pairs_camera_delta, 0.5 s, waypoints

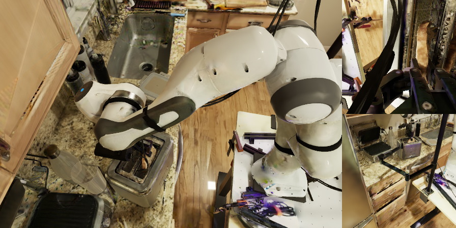R -90 145 787, 40 60 69, -85 -4 53, 15. Camera 934, 0 -57 -82

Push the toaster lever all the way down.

position x=-1 y=+3 z=-2 rotation rx=-1.4 ry=-0.5 rz=-0.9 grip=+7
